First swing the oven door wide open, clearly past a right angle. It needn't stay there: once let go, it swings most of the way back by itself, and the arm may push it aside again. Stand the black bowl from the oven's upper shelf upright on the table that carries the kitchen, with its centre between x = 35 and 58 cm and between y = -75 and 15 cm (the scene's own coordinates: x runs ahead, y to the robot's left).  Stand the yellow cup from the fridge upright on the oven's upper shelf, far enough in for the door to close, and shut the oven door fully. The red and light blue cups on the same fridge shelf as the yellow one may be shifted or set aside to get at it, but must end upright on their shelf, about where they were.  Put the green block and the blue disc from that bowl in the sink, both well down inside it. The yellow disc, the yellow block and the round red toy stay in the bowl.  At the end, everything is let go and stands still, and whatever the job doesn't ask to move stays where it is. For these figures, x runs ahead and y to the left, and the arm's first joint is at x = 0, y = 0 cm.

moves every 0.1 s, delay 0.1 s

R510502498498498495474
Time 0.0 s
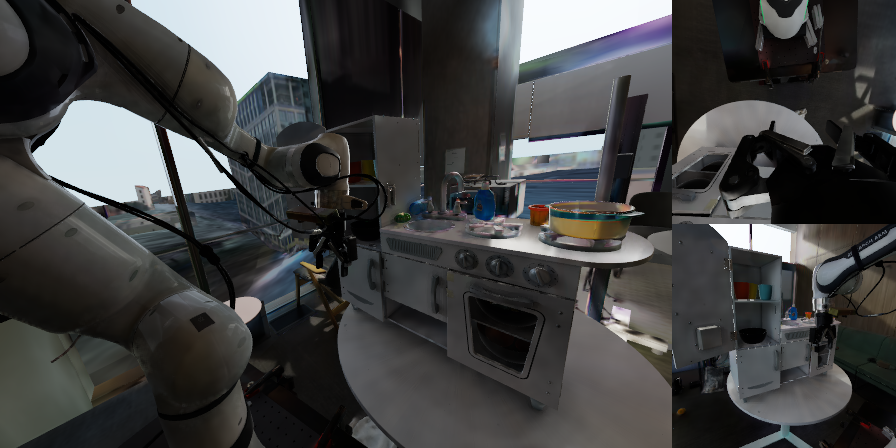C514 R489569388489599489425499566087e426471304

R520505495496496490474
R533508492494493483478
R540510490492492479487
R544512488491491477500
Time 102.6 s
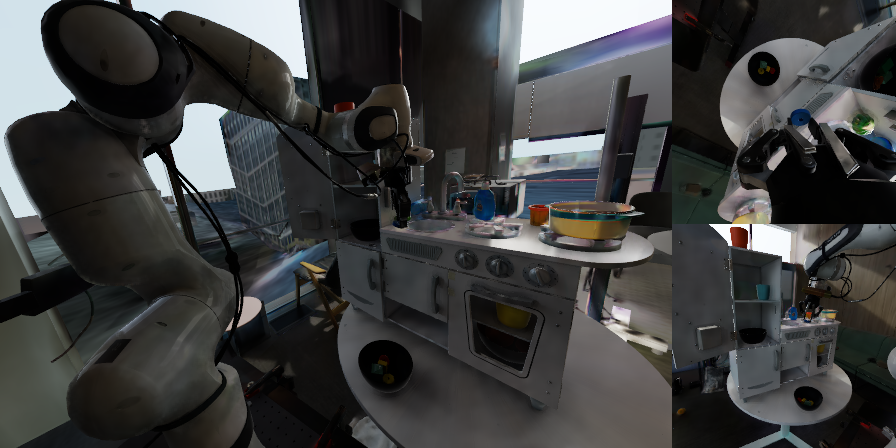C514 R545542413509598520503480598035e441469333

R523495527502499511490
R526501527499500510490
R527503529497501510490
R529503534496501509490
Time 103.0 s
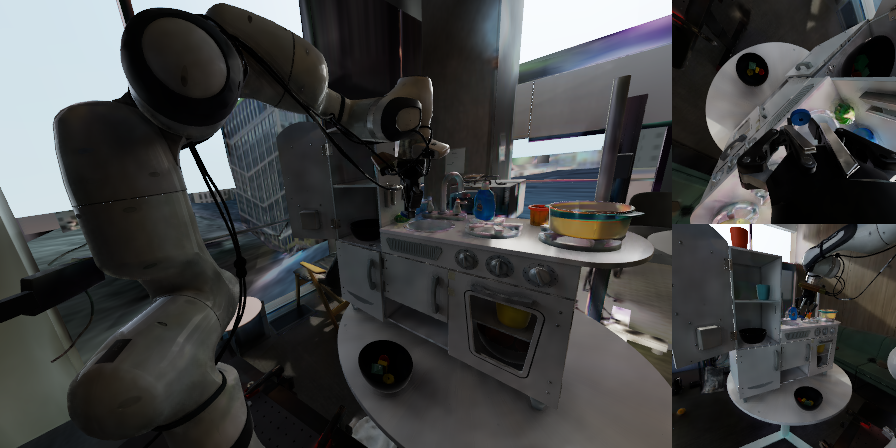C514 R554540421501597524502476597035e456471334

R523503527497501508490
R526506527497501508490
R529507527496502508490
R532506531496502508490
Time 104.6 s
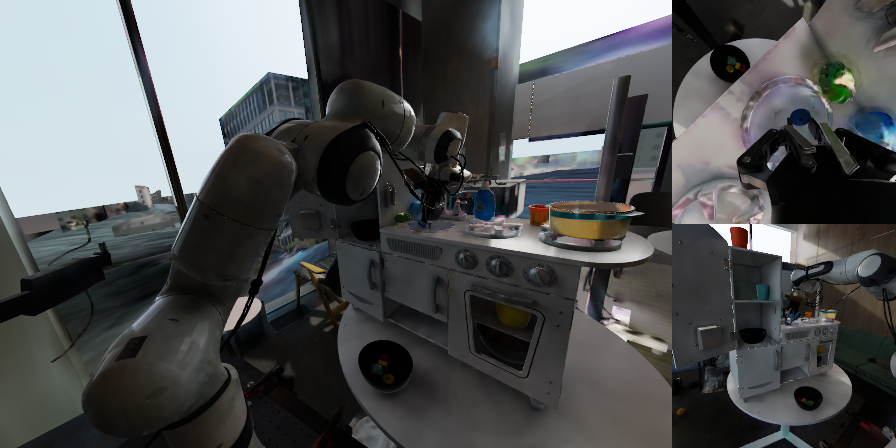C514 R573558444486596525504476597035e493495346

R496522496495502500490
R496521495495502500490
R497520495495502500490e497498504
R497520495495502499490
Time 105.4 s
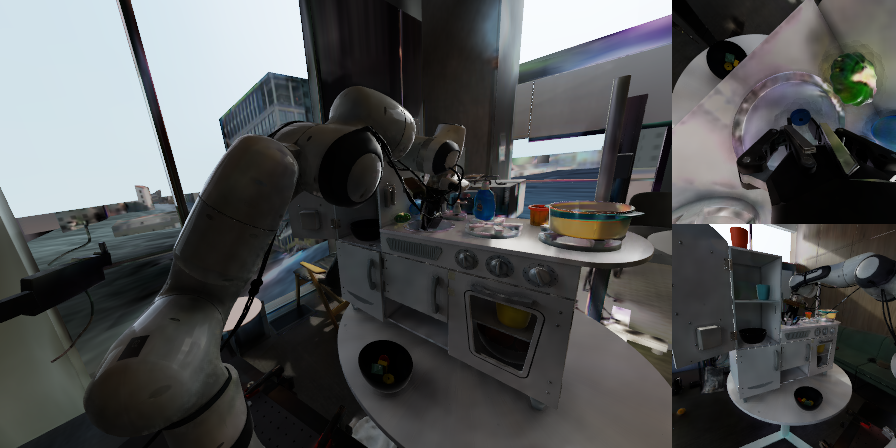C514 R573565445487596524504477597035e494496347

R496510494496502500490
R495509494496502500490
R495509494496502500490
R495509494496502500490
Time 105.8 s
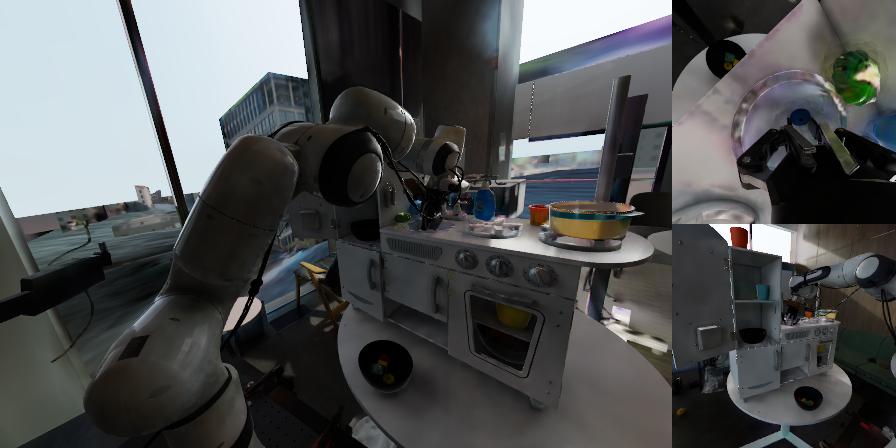C514 R573566445487596523504477597035e494496347

R496507494496502500490
R496504495497502500490
R498500496
R499498496
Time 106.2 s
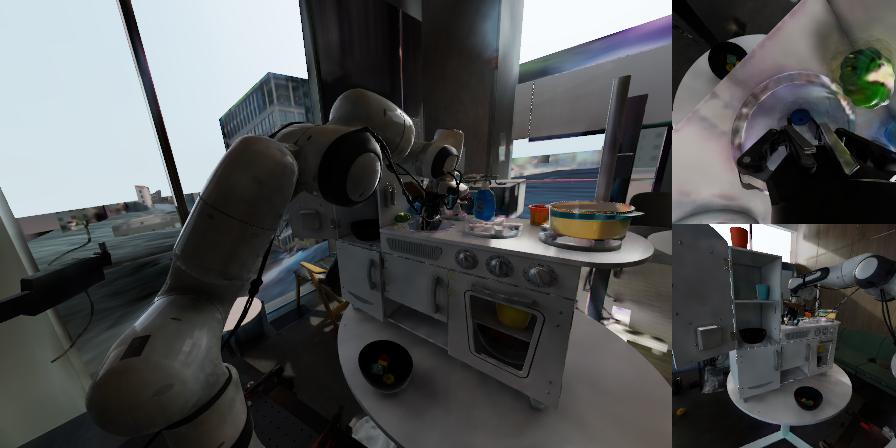C514 R572568444487597521506479598035e493495347

R499498497
R500499498
hold
hold
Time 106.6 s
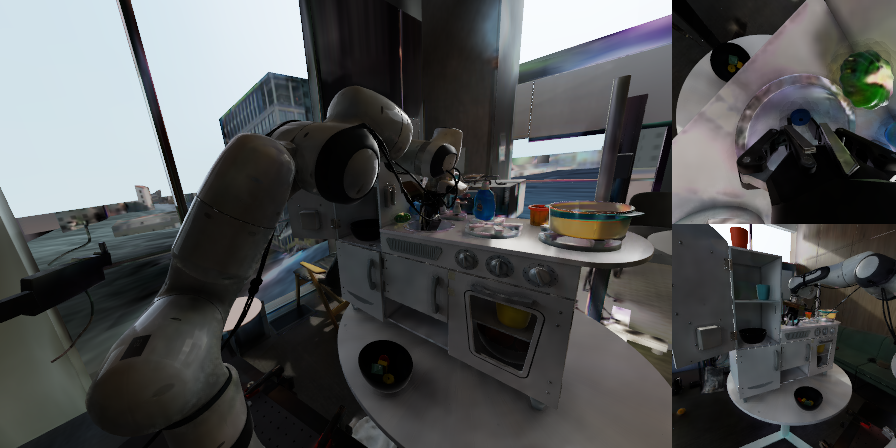C514 R572567443487597521506480598035e492495347

hold
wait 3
R500488500500499500514
R499477500500499500513
R498458498500499500513
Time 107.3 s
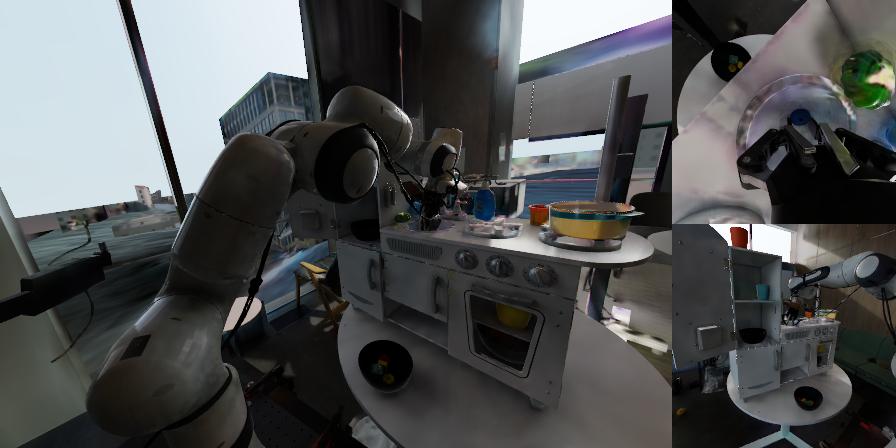C514 R572566443488597520506480598040e492494347

R495442497500499501508
R483436487500500500500
R472437477501501499500
R462456470501501498500
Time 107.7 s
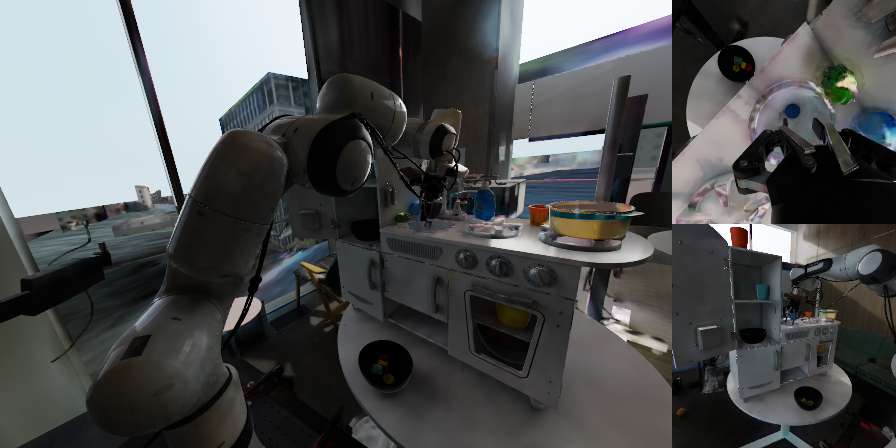C514 R571550440491598520506480598048e487489345

R455474463501501499500
R452490460500501498500
R461500468
R462503469501500498500
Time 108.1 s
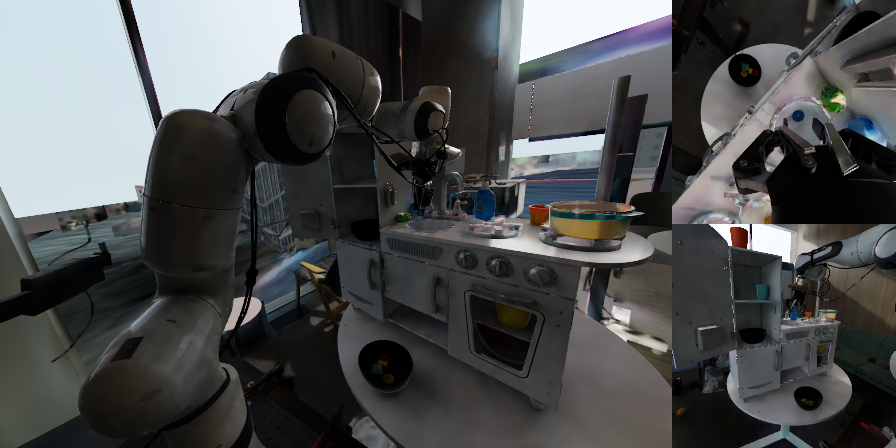C514 R561543431495598519508481598048e474479339

R461502469502499497500
R459500467502499496500
R465499473502499497500
R464501472501500496500
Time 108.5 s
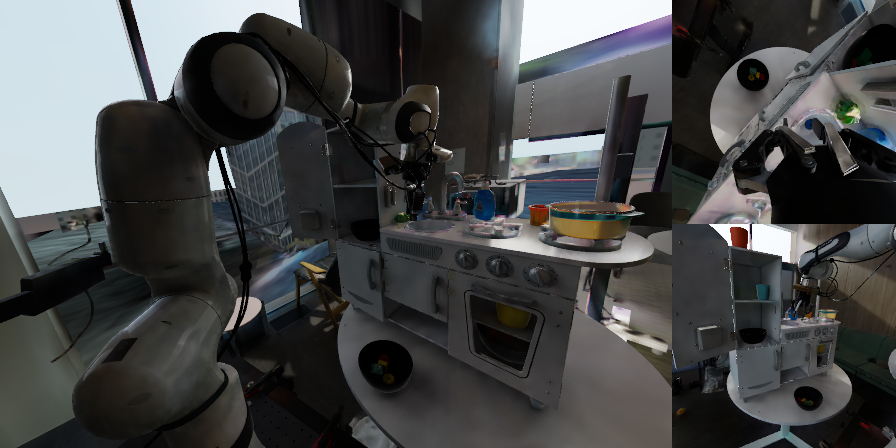C514 R552544422497598519509482598048e460473335

R463504472501500496500
R461508469502499495500
R469505476502499496500
R471512478501499495500
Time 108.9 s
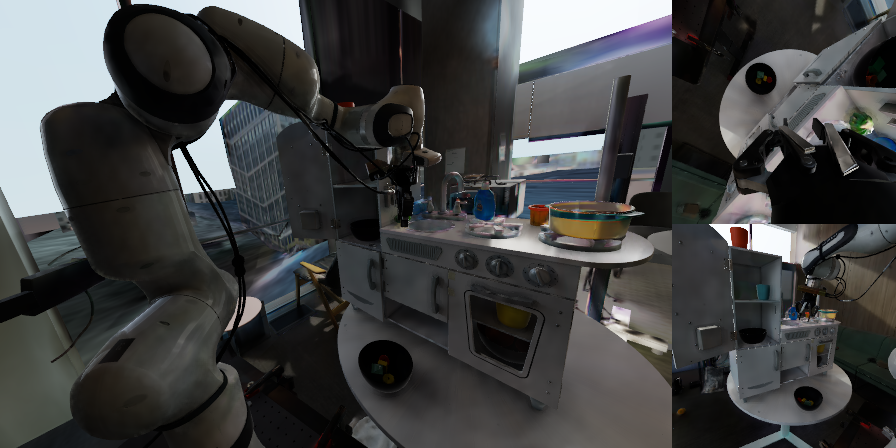C514 R543546413501599517510483598048e446469333

R472520481500499496500
R471528481500499496500
R477523488501498497500
R481526493500498497500
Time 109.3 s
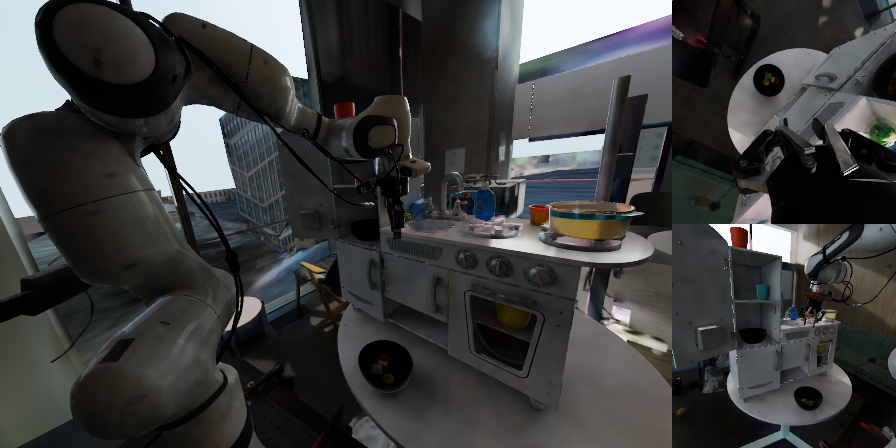C514 R537554406505599514511486598048e435469331

R483530498500498497500
R484537501499498498500
R486530504
R488532505499498499500
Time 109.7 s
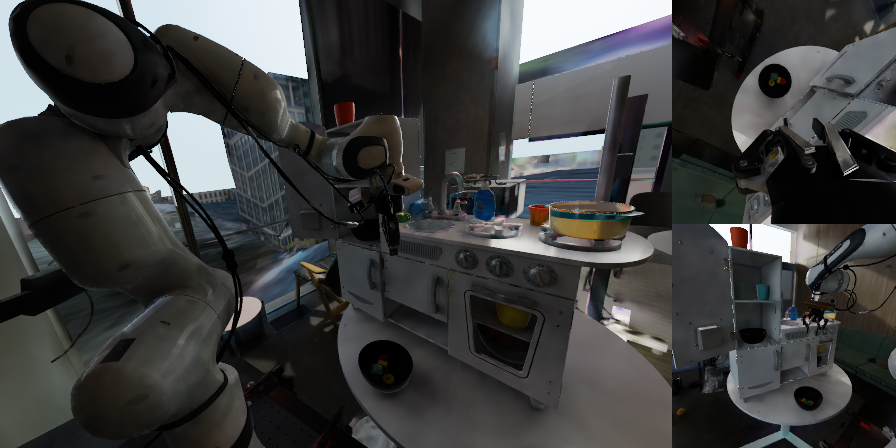C514 R533565402507599511511488599048e431469331

R490534507499499499500
R491539507498499498500
R493532509
R494535509498499499500
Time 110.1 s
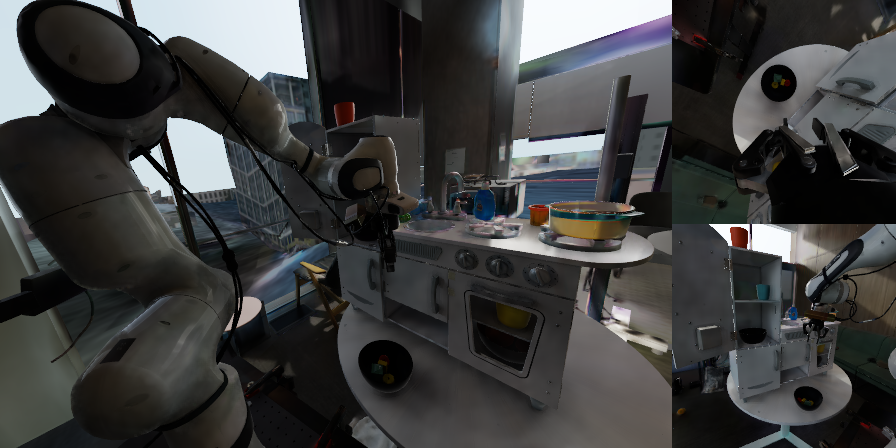C514 R530576400508599509512490599048e432469332

R495537509497499500500
R496542508497499500500
R497534510
R498536510499499501500
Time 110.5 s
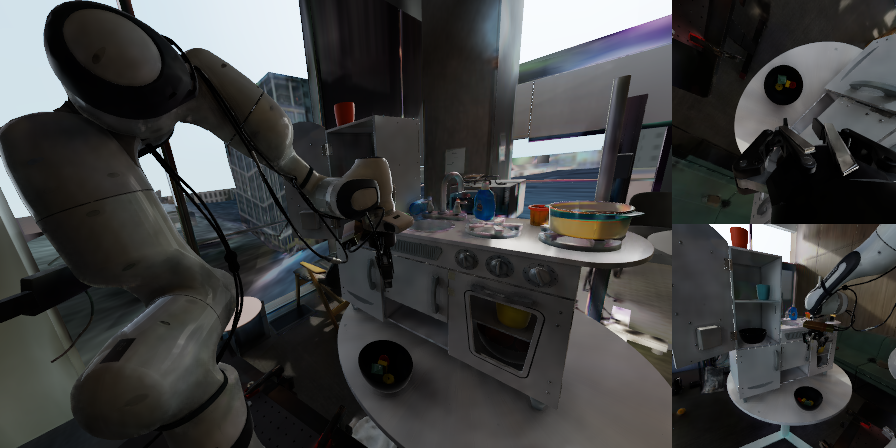C514 R528587399509599506513493599048e436469333

R498537510499499501500
R498542510498499501500
R498534511
R497536513
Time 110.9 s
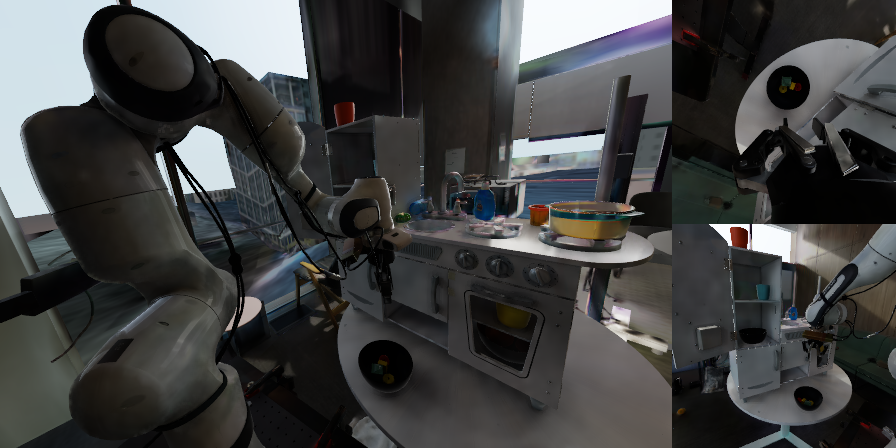C514 R527599398508600502513496599048e444469334

R498538513501499502500
R497543512500500502500
R498535513
R498537514501500503500
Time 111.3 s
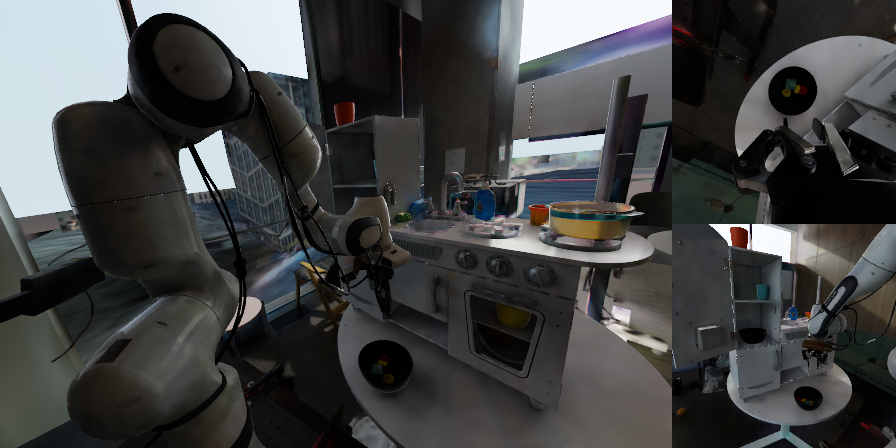C514 R525610396508600500514499599048e454471335

R499539515502500503500
R499544513502500503500
R501536513502500503500
R500539513502500504500
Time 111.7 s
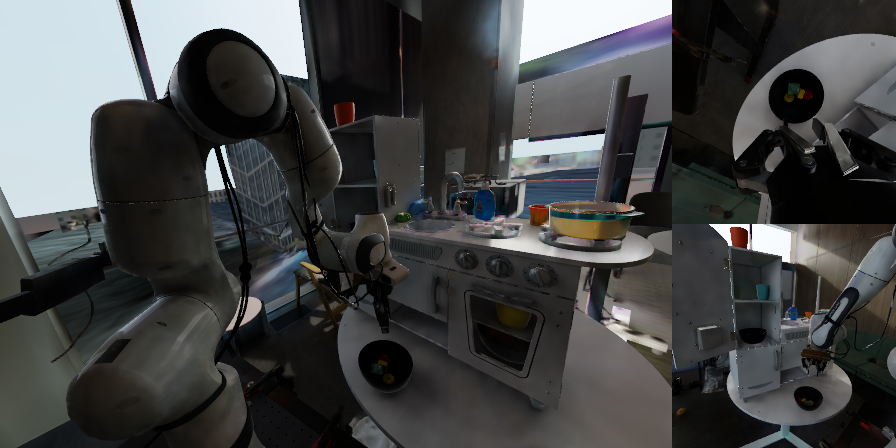C514 R523622396506600499514500599048e466474335

R500540515502500503500
R501542516501500503500
R503536517
R505534517
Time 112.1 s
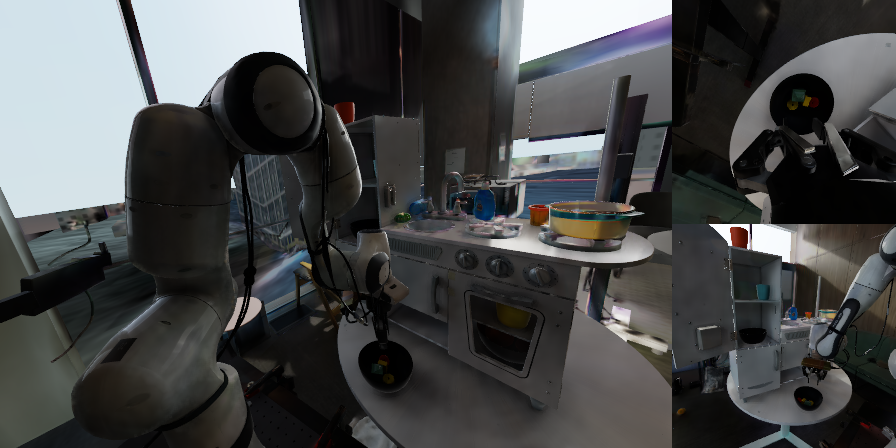C514 R521633395503600499514500599048e476479336

R507530517
R507527516501500501500
R507523515
R507520515
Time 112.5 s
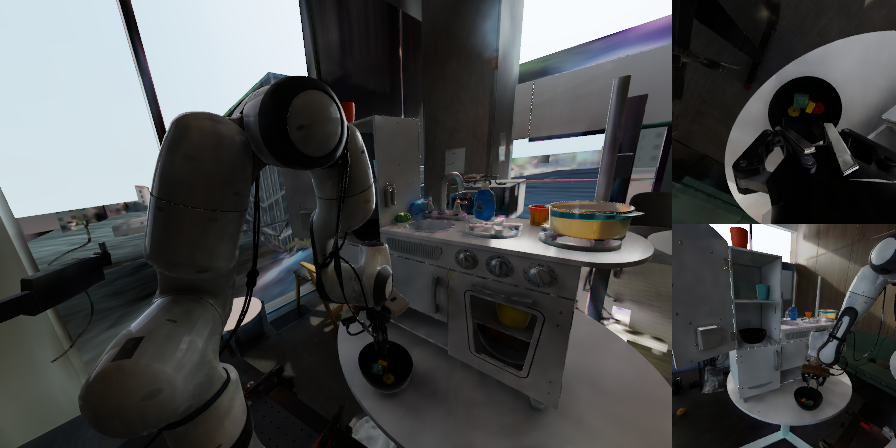C514 R520641395501600499515501599048e483484339

R508516515
R508514514501500500500
R508513514
R508513513
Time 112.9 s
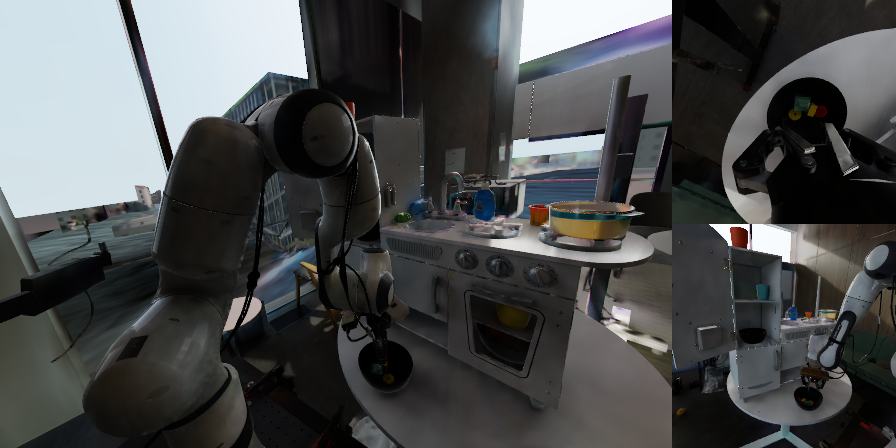C514 R520645395500600499515501599048e486486340

R508513513
R508511513
R508508514
R508506514
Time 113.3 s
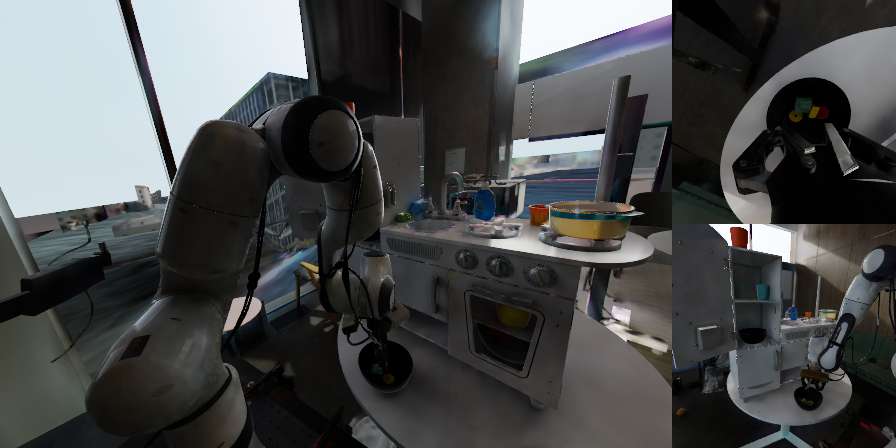C514 R519647395500600499515501599048e487488342

R508504513
R508503513
R507503511
R505503507
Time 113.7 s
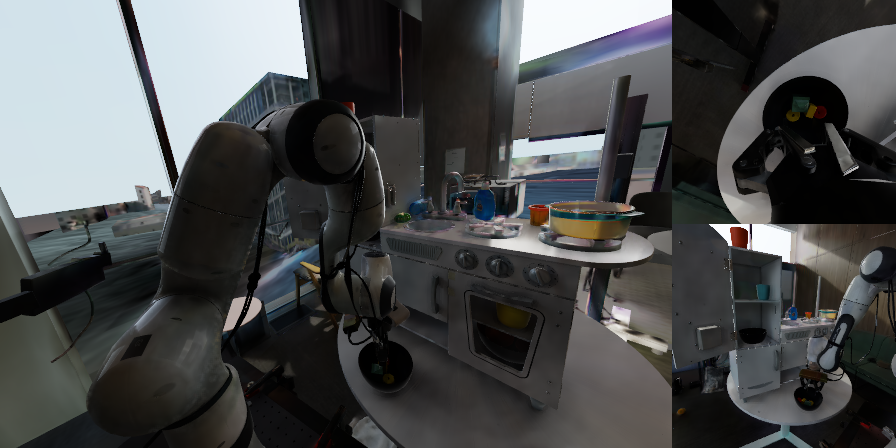C514 R521648397501600500515500599048e488489342

R502503503
hold
hold
R500499498
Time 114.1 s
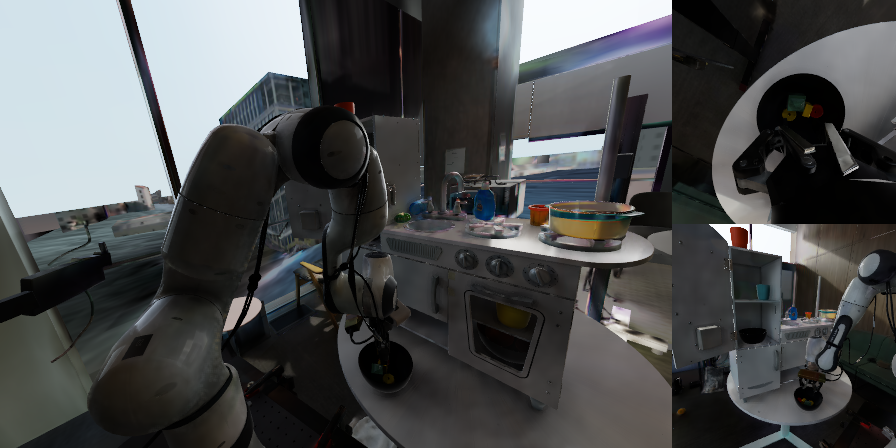C514 R522649399500600501515499599048e489490343

R500498498
R500498498
R500498498
R500498498
R500498498
R500498498
R500498498
R500498499
R500498499
R500498499
R500498499
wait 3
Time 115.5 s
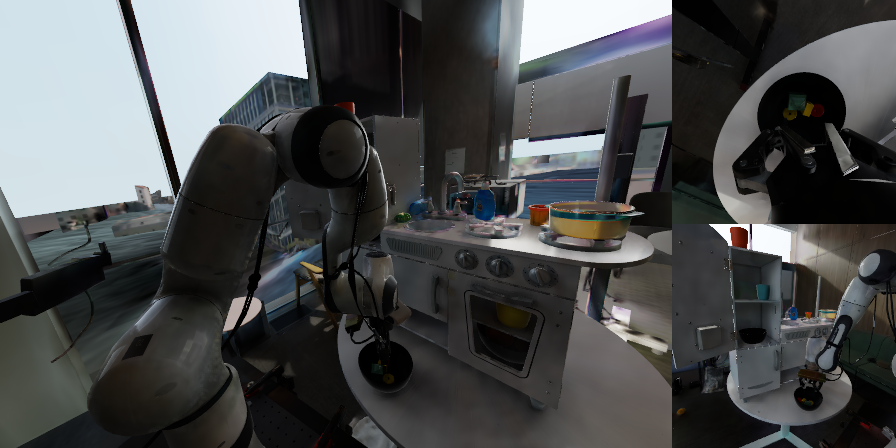C514 R522648398501600500515500599048e489490343

R498500500
R498500500
R489510502500498501500
R480519503500497501500
R473529505501495501500
R471534508502495501500
R477531509502497501500
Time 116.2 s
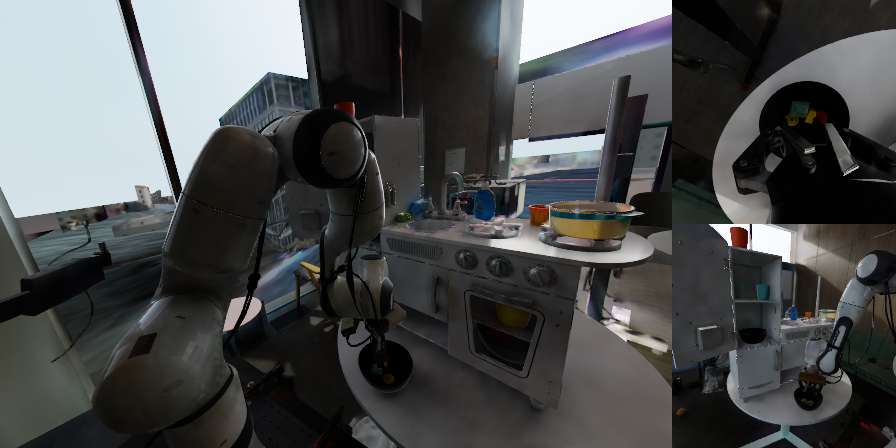C514 R516652398501600499510501599048e489492347

R484531508502498501500
R492529507
R497524507
R501524507
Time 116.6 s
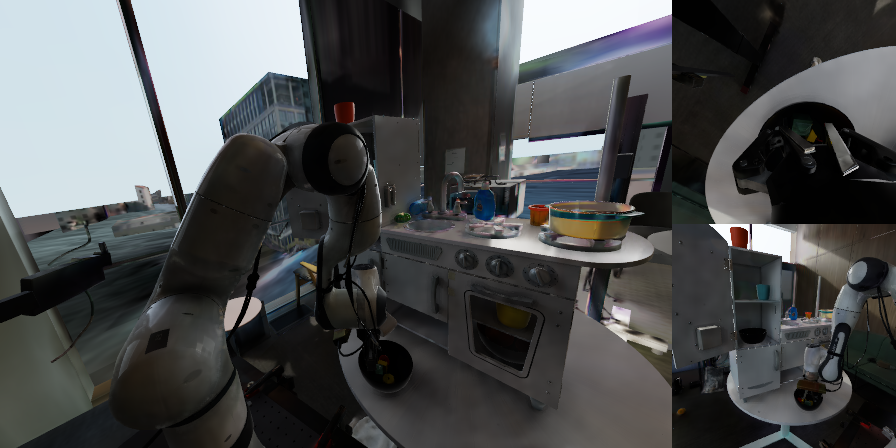C514 R511659398500600498509502600048e490495352

R502523508
R503522507
R503520507
R504520504
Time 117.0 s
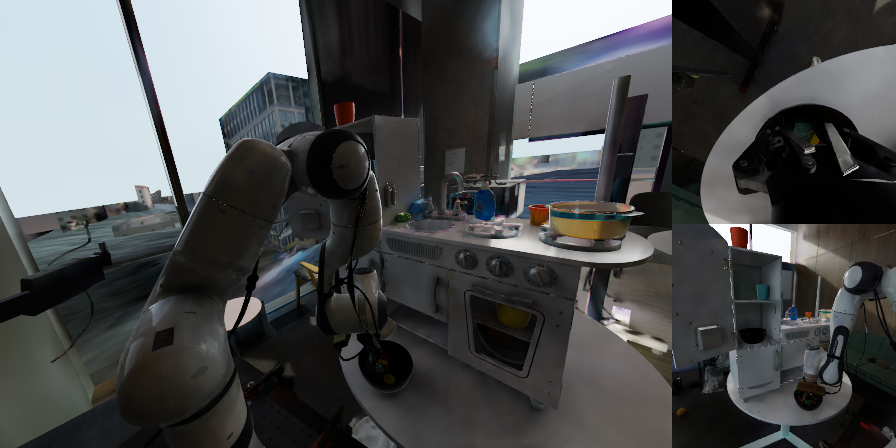C514 R512661399501600499509501600048e491497354

R506519503
R508519501
R510519500
R508519499
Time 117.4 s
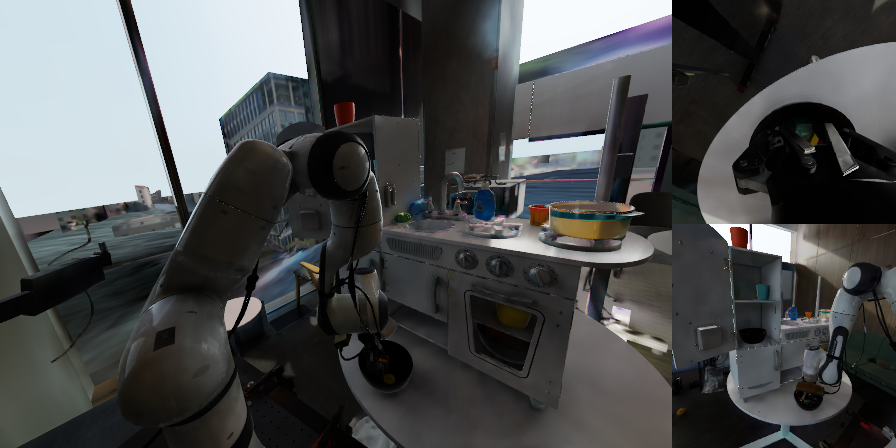C514 R513661401502600500509500600048e491498355

R506518498
R503517498
R502515498
R502513500
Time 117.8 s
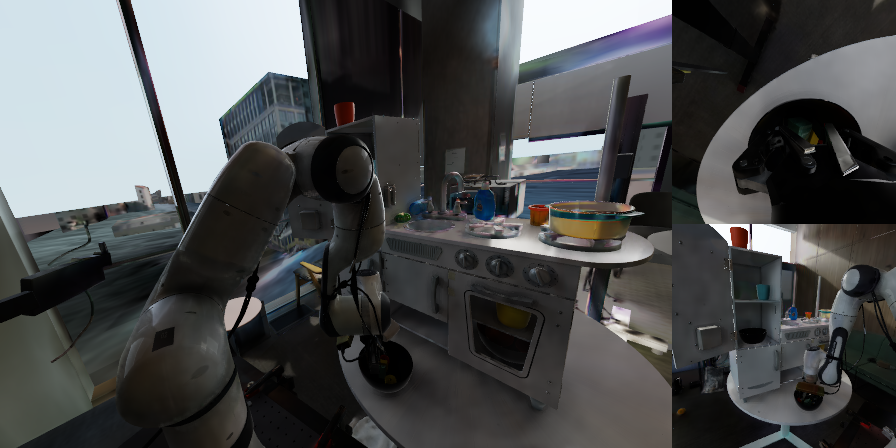C514 R514662400501600500510500600048e492499355

R503512500
R502512500
R502511501
R501507502
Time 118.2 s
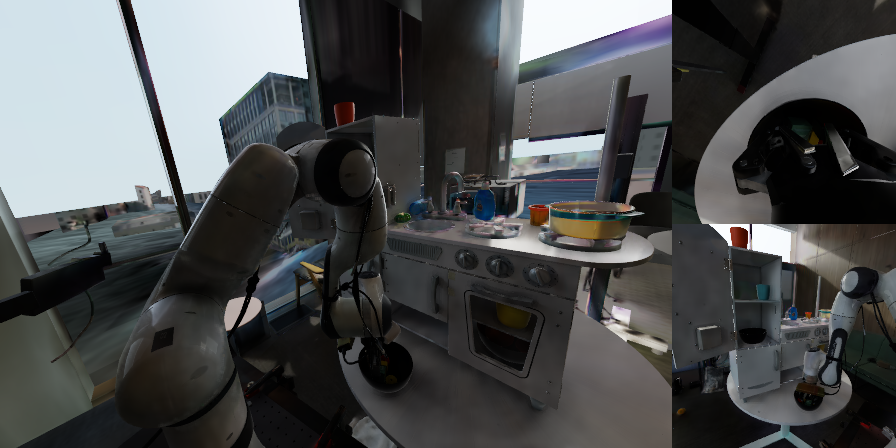C514 R514665399500600499509501600048e494501355

R501501503
R501496503
R500494502
R499494501
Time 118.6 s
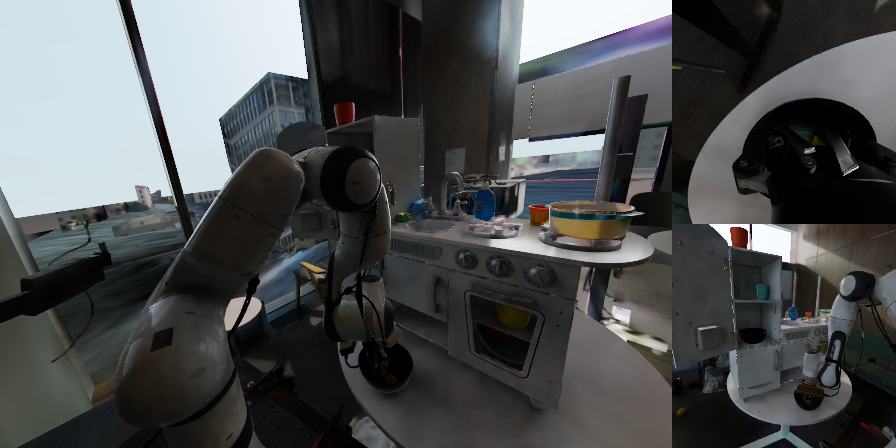C514 R515667400500600500509500600048e495503356

R499494500
R499494499
R499495498
R498495498
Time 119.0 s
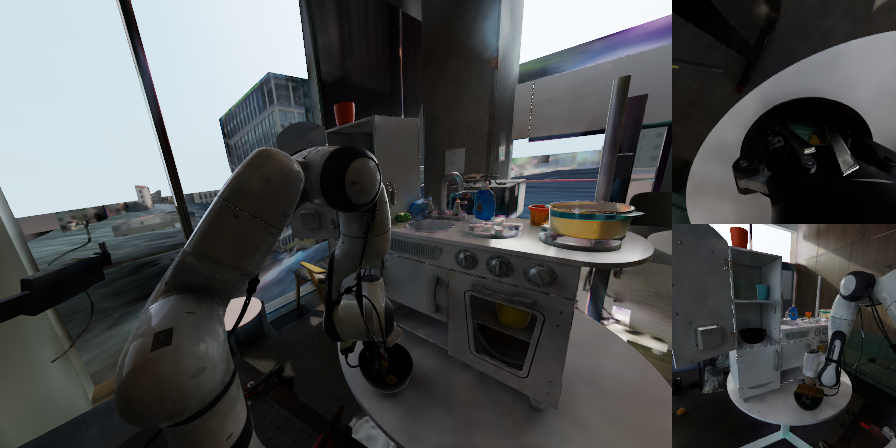C514 R515666401500600501509499600048e495503356

R497496497
R496498497
R497499498
R498500499
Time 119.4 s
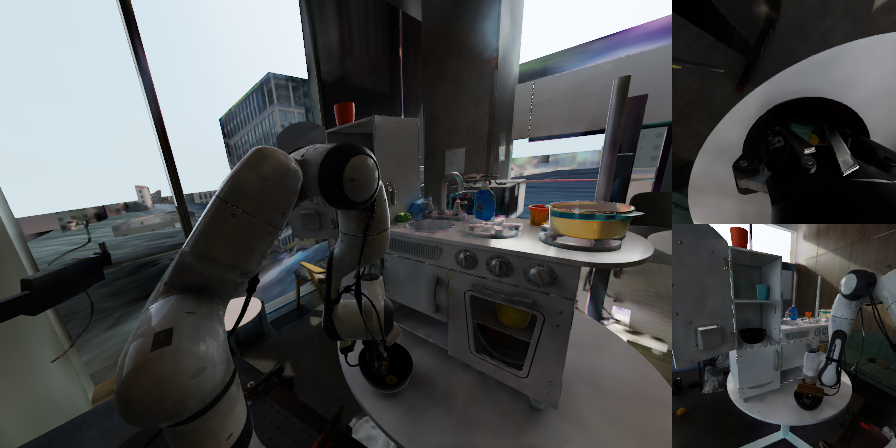C514 R515665400500600500508499600048e495502355

hold
hold
hold
R500501500500500500460
